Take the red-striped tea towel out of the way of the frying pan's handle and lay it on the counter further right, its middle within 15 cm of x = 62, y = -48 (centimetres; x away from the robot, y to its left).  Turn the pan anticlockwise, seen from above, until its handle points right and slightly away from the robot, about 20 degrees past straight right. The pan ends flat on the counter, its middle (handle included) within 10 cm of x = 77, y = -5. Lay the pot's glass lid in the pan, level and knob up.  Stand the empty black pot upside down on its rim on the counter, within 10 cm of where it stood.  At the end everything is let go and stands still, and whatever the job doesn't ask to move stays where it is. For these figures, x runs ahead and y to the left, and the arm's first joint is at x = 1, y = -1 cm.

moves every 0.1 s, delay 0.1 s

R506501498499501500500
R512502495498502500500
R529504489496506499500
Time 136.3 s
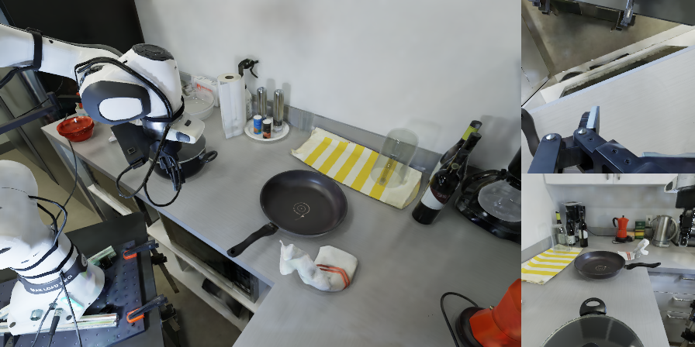C541 R437626387486599507445486583084e348522326

R546506482494509499500
R566509476492512499500
R579512473490514499500
R588515471489516499500
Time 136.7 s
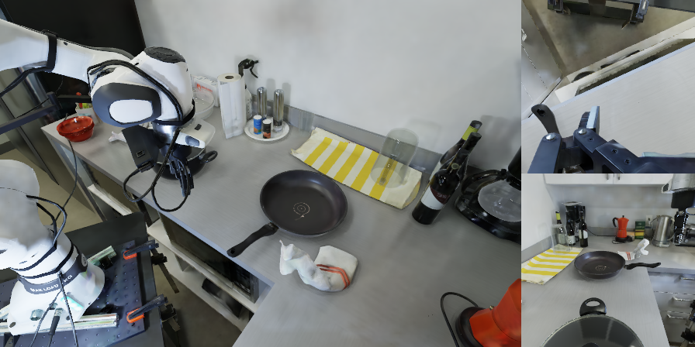C541 R446627382488599504451491587084e353520330

R591516471488516500500
R592517472488516500500
R593517472488516500500
R593517472488516499500
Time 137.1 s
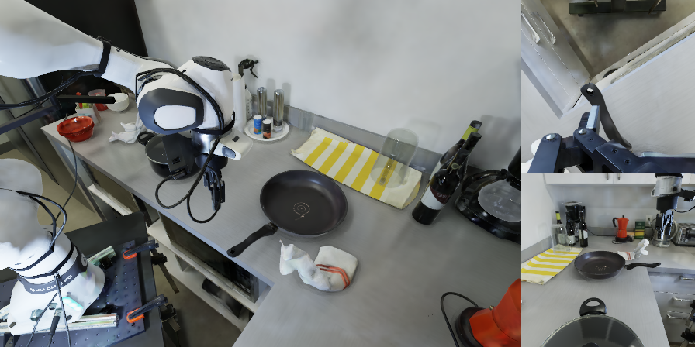C541 R469630372489599495465500594084e371518339

R593516471488516499500
R591516471489515499500
R588515471490514499500
R585515471491512500500
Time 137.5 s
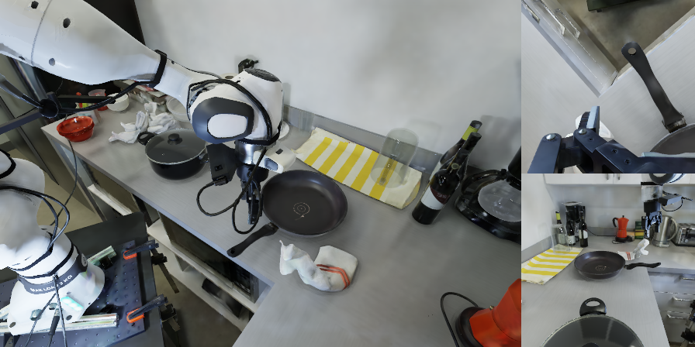C541 R490634365490599488478509597084e390520345

R582514471491511501500
R574512473492510501500
R568511476492509501500
R554508481494507501500
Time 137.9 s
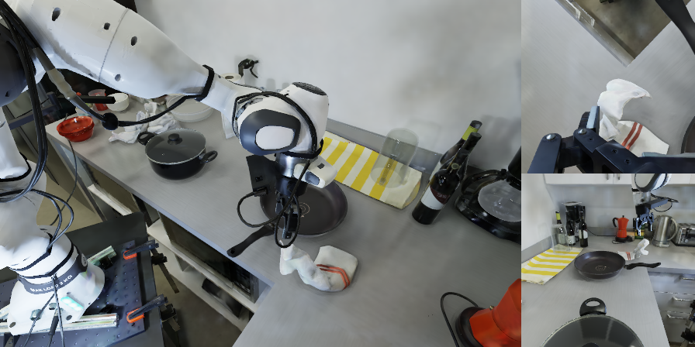C541 R513639356489598483489516598084e410528349

R542505486495505501500
R527502491496504501500
R516499494497503501500
R509497496497502501500
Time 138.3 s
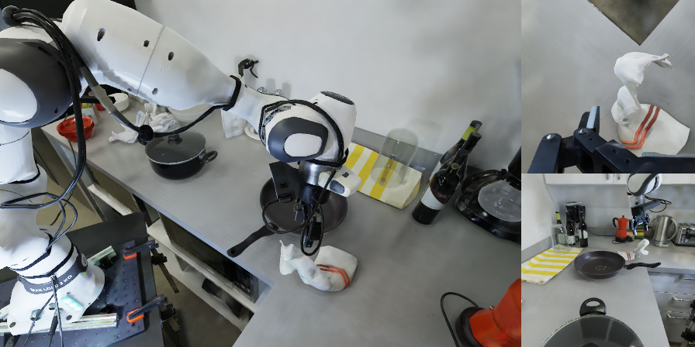C541 R524641352488597480493519598084e420535351

R506496496498502501500
R505496496
R504496496
R504498496
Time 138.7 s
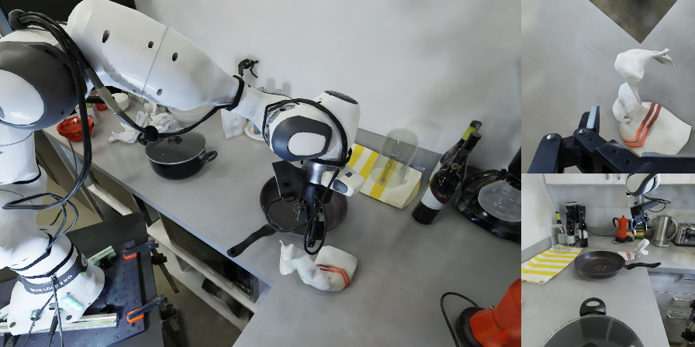C541 R525641352488597480494520598084e421536351

R503499496
R502501498
hold
hold
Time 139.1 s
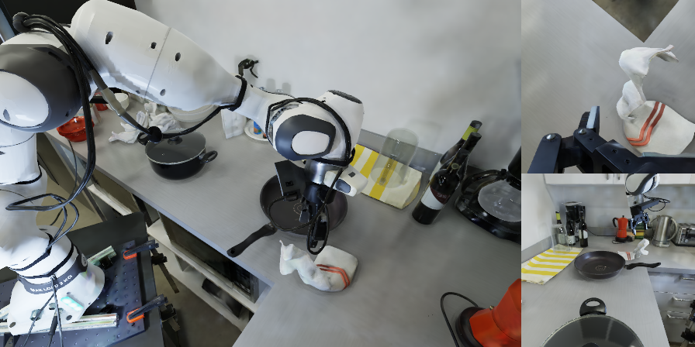C541 R526641351487597479495521598084e422536351

hold
hold
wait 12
R498503500500499500484
R498507499500498500484
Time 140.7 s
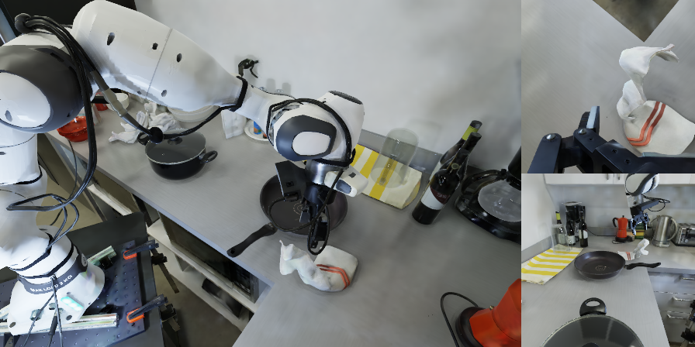C541 R526641351487597478495521598083e422537351

R497517498500496500481
R497528498500494500491
R497536497500493499494
R499541496501493499500
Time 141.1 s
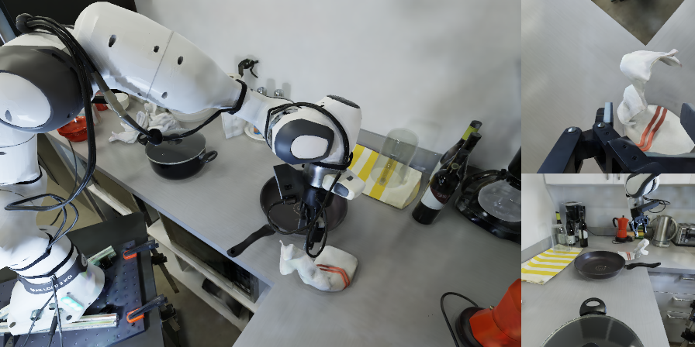C541 R525643351486596478494522597062e422537352

R500541495501494499500
R501538494501496499500
R502531493501496499500
R503526492501497498500
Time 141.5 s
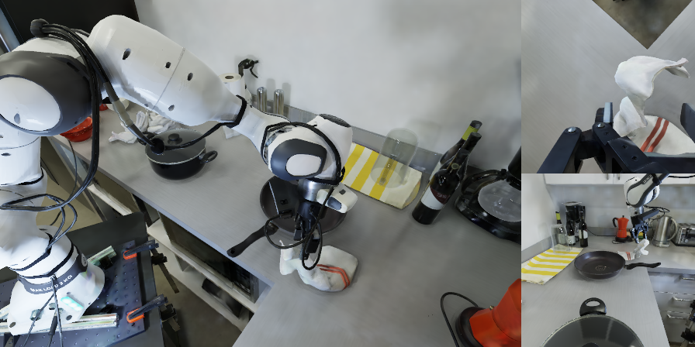C541 R523653350486596477491522597062e424538352

R504519493501497498500
R504514494502497498500
R505510495502498498500
R505508496502498498500
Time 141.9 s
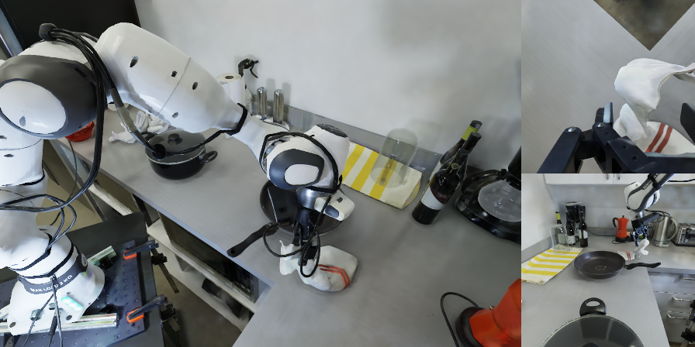C541 R522658349486596477490522597062e425539352

R505507497501497499500
R505507498501497499500
R505507498501497499460
R504507498501498499460
